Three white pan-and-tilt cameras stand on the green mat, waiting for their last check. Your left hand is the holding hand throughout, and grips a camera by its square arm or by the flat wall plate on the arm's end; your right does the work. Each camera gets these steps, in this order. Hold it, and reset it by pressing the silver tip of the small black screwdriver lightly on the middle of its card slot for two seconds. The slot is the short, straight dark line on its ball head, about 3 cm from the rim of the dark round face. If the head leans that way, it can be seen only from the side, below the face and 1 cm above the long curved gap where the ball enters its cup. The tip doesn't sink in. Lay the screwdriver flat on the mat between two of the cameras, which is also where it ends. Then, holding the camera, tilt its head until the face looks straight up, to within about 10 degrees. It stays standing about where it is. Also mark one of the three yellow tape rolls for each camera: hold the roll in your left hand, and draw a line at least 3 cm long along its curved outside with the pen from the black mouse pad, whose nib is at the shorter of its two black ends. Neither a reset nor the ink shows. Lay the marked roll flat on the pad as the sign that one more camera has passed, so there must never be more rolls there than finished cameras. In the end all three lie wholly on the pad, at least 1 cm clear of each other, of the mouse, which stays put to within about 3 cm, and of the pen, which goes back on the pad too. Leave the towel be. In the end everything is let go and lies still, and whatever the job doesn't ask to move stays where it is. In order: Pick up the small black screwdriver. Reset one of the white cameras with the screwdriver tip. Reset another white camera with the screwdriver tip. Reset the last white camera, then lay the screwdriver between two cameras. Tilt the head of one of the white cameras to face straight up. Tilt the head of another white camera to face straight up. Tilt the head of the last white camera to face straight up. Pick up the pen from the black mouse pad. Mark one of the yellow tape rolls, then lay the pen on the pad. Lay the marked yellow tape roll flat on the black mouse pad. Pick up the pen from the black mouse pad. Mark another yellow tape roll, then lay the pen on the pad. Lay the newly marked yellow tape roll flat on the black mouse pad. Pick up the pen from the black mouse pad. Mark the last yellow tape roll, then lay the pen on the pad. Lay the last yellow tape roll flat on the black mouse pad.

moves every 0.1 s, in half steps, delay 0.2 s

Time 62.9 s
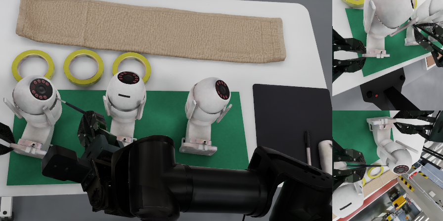C568 R477686313468554578552441562007e575640257 L435701295551585488481498402010e376614227

hold
hold
R496498499
R496498499
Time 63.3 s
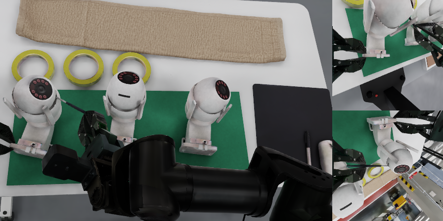C568 R477686313468554578552441562007e575640257 L435701295551585488481498402010e376614227

R496498499
R496500499
hold
hold
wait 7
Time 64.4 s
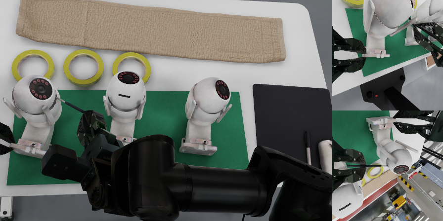C568 R477686313468554578552441562007e575640257 L435701295551585488481498402010e376614227

hold
hold
hold
hold
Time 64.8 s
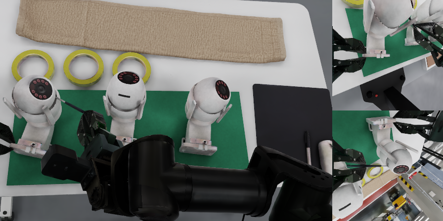C568 R477686313468554578552441562007e575640257 L435701295551585488481498402010e376614227

hold
hold
hold
hold
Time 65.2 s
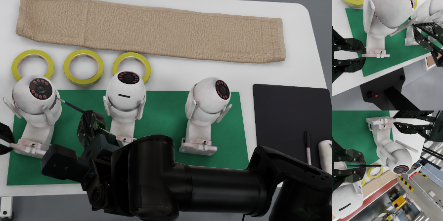C568 R477686313468554578552441562007e575640257 L435701295551585488481498402010e376614227

hold
hold
hold
hold
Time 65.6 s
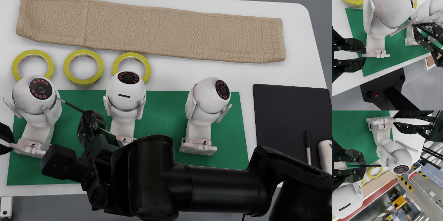C568 R477686313468554578552441562007e574640257 L435701295551585488481498402010e376614227

hold
hold
hold
hold
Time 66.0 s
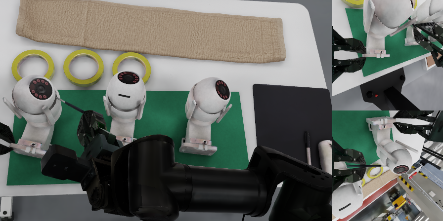C568 R477686313468554578552441562007e574640257 L435701295551585488481498402010e376614227

hold
hold
hold
R503500500
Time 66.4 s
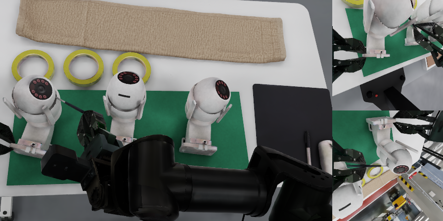C568 R477686313468554578552441562007e575640257 L435701295551585488481498402010e376614227

R506500499
R513504495
R523508492
R525508481493506503494
R524506473487510505494
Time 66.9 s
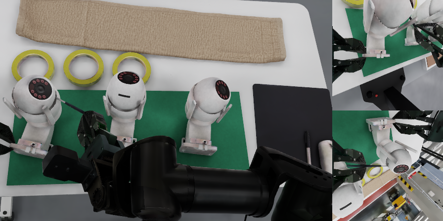C568 R478685312466553578552442562007e576640256 L435701295551585488481498402010e376614227

R514498473479514509494
R506496477475518512494
R499498492471520514494
R497506500466520513494
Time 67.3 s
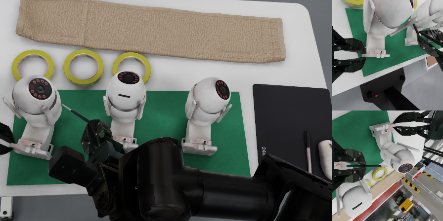C568 R480685306469561573561454564007e576643253 L435701295551585488481498402010e376614227

R504508515469522510494
R502510518467522509494
R500514517465522507494
R499516519465524507494
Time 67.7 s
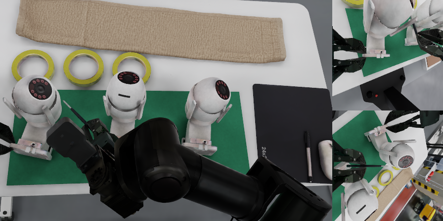C568 R478686306472575560573475564007e569646251 L435701295551585488481498402010e376614227

R495522514465524507494
R492526514467522506494e484480533
R490532510467522506494e489472539
R494536513469522502494
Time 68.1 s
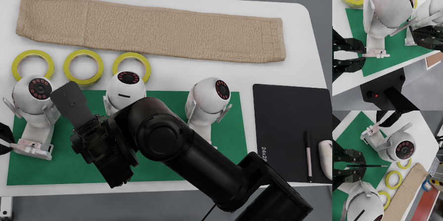C568 R475690308475587543584497555007e561645254 L435701295551585488481498402010e376614227

R493546507473518500494
R491550506474516502494e487482525
R498550506483512500494e503480524
R511546508495504497494
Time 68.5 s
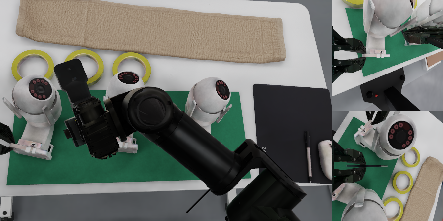C568 R472698309477593528590510542007e558642259 L435701295551585488481498402010e376614227

R510542503497502498494
R510530500
R508526499e511488513
R507524497e514486515
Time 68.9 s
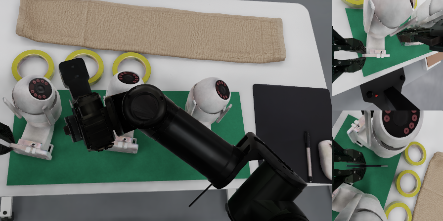C568 R472704310478594526591511540007e558640261 L435701295551585488481498402010e376614227

R515524503
R513522502
R512520501
R510520500
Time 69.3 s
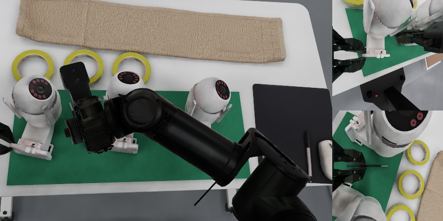C568 R472708310477594525591511540007e559639263 L435701295551585488481498402010e376614227

R510522500e506490509
R510516497e507490510
R513508502
R510506503
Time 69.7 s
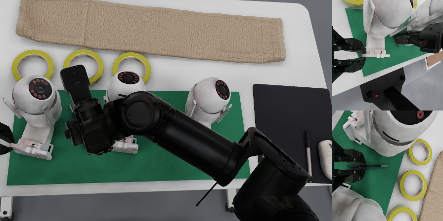C568 R472710309477594525591511540007e560638263 L435701295551585488481498402010e376614227

R509504501
R509504501
R509504501
R509504501
R504504501
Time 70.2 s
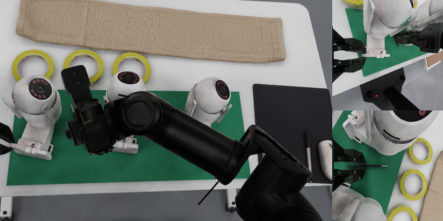C568 R472710310478594525591511540007e560638264 L435701295551585488481498402010e376614227

R504502501
R503502500
R503502500
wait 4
R503502500498500499514
R503502500500500500512
R499500502500500500510
R496498499
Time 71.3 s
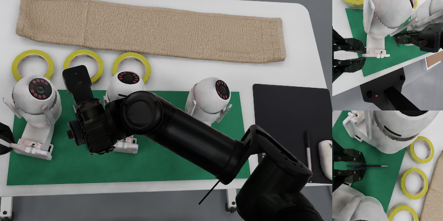C568 R473711310479594525591510540014e560638264 L435701295551585488481498402010e376614227

R496498499
R496498499
R496498499
R496498499
hold
R500494500
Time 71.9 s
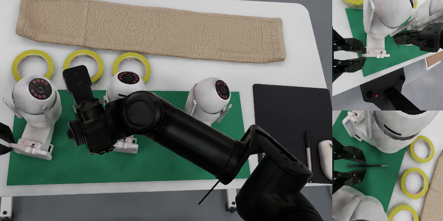C568 R473711310479595525591510540018e560638264 L435701295551585488481498402010e376614227

R500492500
R500474503
R500456503
R498432503506500502500
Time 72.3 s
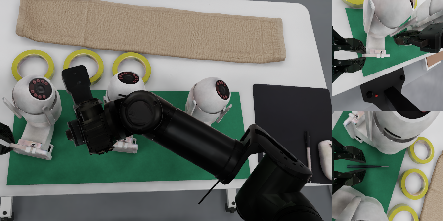C568 R473709309479595524591510540018e561637264 L435701295551585488481498402010e376614227

R496420499509500504500e524480515
R489416492517498507500e533486509
R492420487527496507500
R485424477532494510500
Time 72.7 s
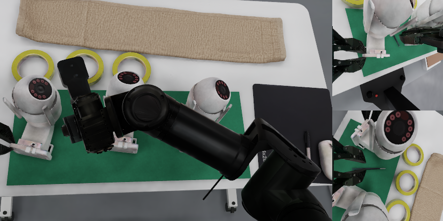C568 R472694309477592531591510540018e564636265 L435701295551585488481498402010e376614227

R482426470535494513500
R477424474537496514500
R472424478537496514500e516504492
R467430494537496514500e506500499
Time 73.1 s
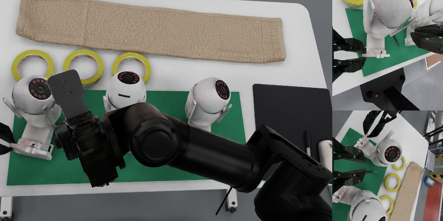C568 R468678305468579552589506545018e569637263 L435701295551585488481498402010e376614227

R464438509538494512500
R471462516529496511515
R480484515518498505515
R490494515512500504512
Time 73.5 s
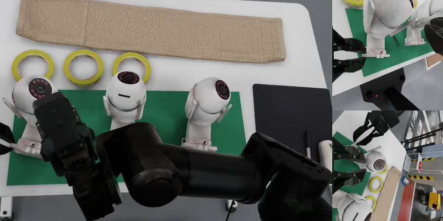C568 R461666307460560569587502549021e570638261 L435701295551585488481498402010e376614227

R491496513511500505505
R493498510508500503500
R497504508506500502500
R496502512506498502500
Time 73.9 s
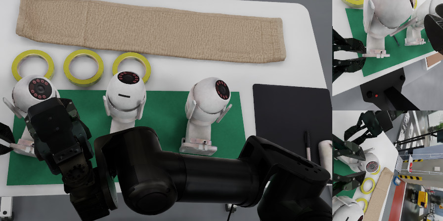C568 R459664310458554573587501549033e570638261 L435701295551585488481498402010e376614227

R498506513506500502500
R501504513e500508490
R499504504
hold
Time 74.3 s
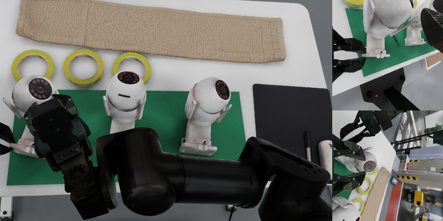C568 R458665312457550575587500549033e570639260 L435701295551585488481498402010e376614227

hold
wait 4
R499496509
R497494515
R493486527
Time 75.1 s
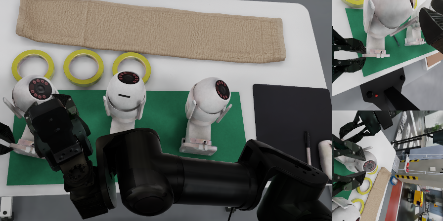C568 R458665313458550575587500549033e569639260 L435701295551585488481498402010e376614227

R489480536
R489482536
R491488530
R490502515
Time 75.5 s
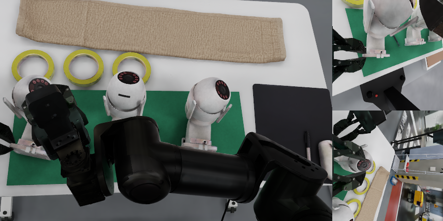C568 R456662318458550575587500549033e567638262 L435701295551585488481498402010e376614227

R488506506
R486508500
R485510497
R483510496
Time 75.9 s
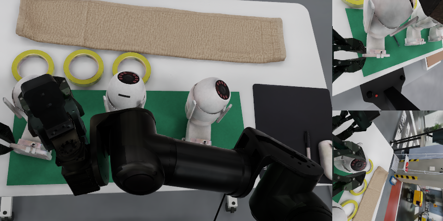C568 R454663321458550576587500549033e565637263 L435701295551585488481498402010e376614227

R482508497
R482508497
R484510498
R487510498
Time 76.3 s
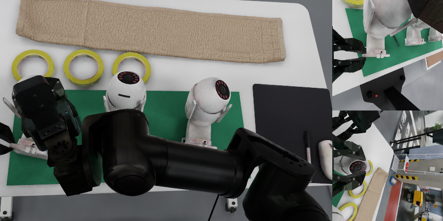C568 R451664321458550576587500549033e562638263 L435701295551585488481498402010e376614227

R487510498
R492508497
R495506497
R500500497
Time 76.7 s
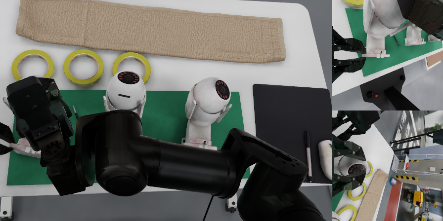C568 R449666321458550576587500549033e560638263 L435701295551585488481498402010e376614227

R500498497e505490511
R502488494e506488512
R505480493
R510488483
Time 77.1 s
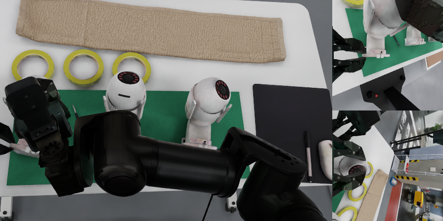C568 R449665320458550575587500549033e560638264 L435701295551585488481498402010e376614227

R515496479
R516504477
R512506479
R510504485
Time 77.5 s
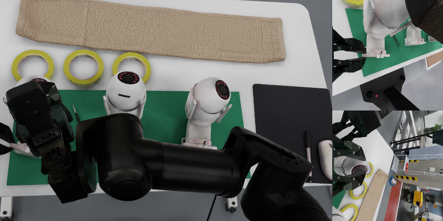C568 R451663317457550575587500549033e562637264 L435701295551585488481498402010e376614227

R509504487
R509504487
R509506484
R509506484
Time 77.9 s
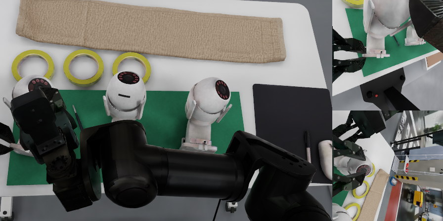C568 R452664314457550575587500549033e564638263 L435701295551585488481498402010e376614227

R507504490
R503502495
hold
hold
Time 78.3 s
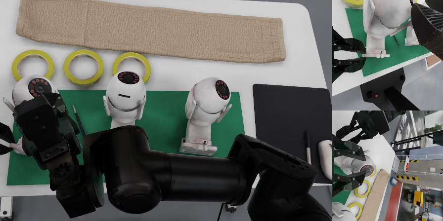C568 R453664312457550575587500549033e565638262 L435701295551585488481498402010e376614227

hold
R503498507
R506496516
R510492531
R514488542
R511492540
R507496535
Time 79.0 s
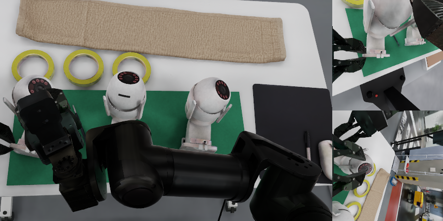C568 R455663317457550575587500549033e566637263 L435701295551585488481498402010e376614227

R499506519
R494510508
R487510501
R484510498
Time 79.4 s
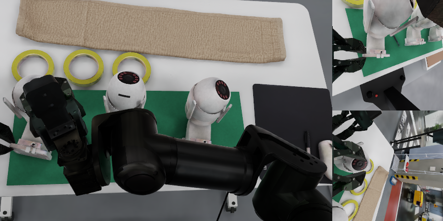C568 R455664321458550576587500549033e566636264 L435701295551585488481498402010e376614227

R483508500
R481510499
R482510497
R484512498
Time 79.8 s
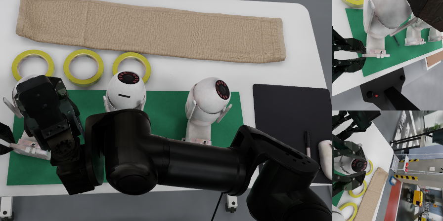C568 R452665321458550576587500549033e563637264 L435701295551585488481498402010e376614227

R487512498
R487512498
R491510499
R497508498
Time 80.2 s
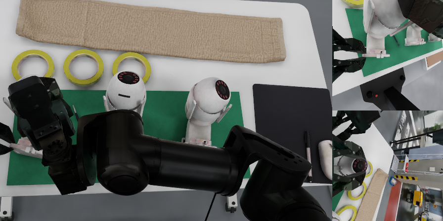C568 R449666321458550576587500549033e561637264 L435701295551585488481498402010e376614227

R500504497
R500502497
R502492494e505490511
R503484490e506488512
R509486484
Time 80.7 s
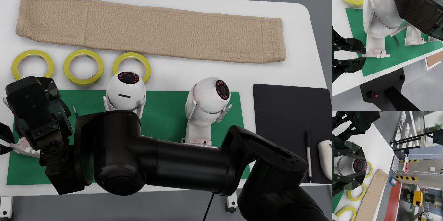C568 R449665320458550575587500549033e561637265 L435701295551585488481498402010e376614227

R513496478
R515506476
R511506481
R509504487
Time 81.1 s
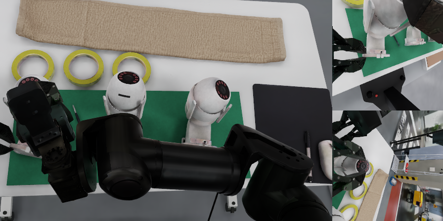C568 R451664317457550575587500549033e562636265 L435701295551585488481498402010e376614227

R508502489
R506504487
R506504487
R509504487
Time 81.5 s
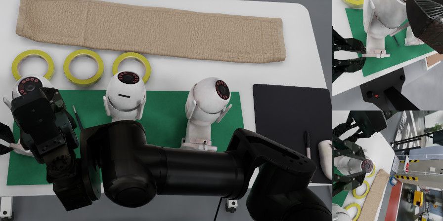C568 R452665315457550575587500549033e564637264 L435701295551585488481498402010e376614227

R506502492
R502502497
hold
hold
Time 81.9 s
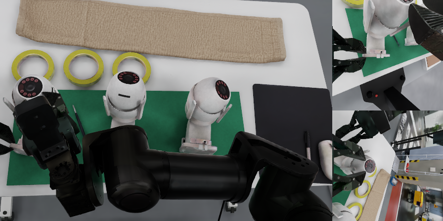C568 R453665313457550575587500549033e566637263 L435701295551585488481498402010e376614227

hold
R514494500500494500500 L502502501501500498524
R528488502498488499500 L502502501501500498524
R551478511496480499500 L498500499500500500521
R564470516496474499500 L498498499500500500509
R558474522498484499500 L497498498
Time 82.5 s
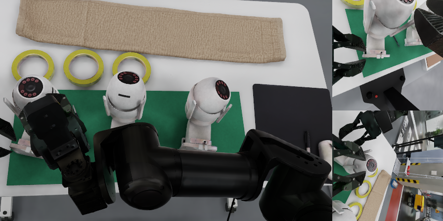C568 R457664311450552569582502558033e573634264 L436701295551585489481499402031e376614227

R558476519498488499500 L491488499
R561476511496484499500 L490480497
R573472522497486498500e576456483 L487474498
R573476522500488497500e569462475 L488468489
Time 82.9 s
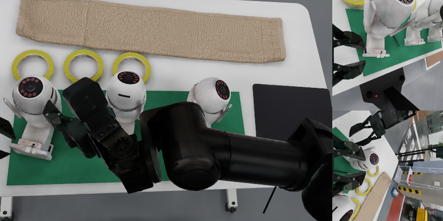C568 R469660313442555560573504568033e589625263 L435700295551585489481499402033e375612226

R574478520500492500500 L491462479500498500500
R578484521500494500500 L492458473502496501500
R552488517 L495474482
R538494515502498497500 L509472470
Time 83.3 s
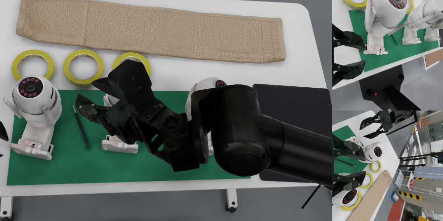C568 R484656317437556554568504574033e603617258 L433692291551585490483499401033e372606222

R530496509 L521464453502498501500
R531496515 L518466457
R531498512501498498500 L539476469500498500500
R535498510500494500500 L559482478
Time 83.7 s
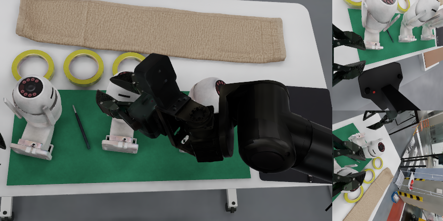C568 R490657318437556554567503574033e608613255 L436687284551586491484500401033e370600218

R532498513 L556484483
R530500516503500500500 L558490497
R524504512501498498500 L566494507502500501500
R527508510 L579494509
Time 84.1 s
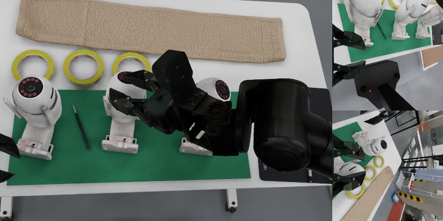C568 R495657320435556552564503577033e612610252 L446685281550586492486499401033e370601218

R519504508501498498500 L553496505
R519506508 L551498507
R520508509501498498500 L560502513
R525512510 L578500511501500498500e538562539
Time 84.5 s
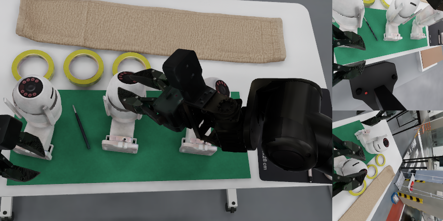C568 R499658321435556551563502578033e614608250 L458684283550586492486499401033e374609224

R517508507 L548500505e525542523
R515510506500498500500 L546504515500500500500
R517512504500496500500 L547514533499498504500
R521514508 L559514534
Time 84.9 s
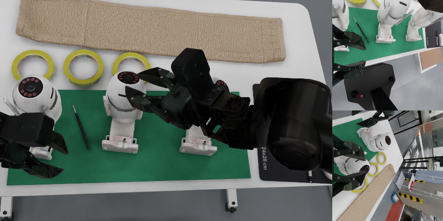C568 R502660322434556550561501579033e616607248 L471686286549587493487500401033e381618232

R517510507500498497500 L542514534499498502500
R511508505 L526514533498496503500
R509506504e502506494 L518514530
R508504503e500508493 L515512523500498503500
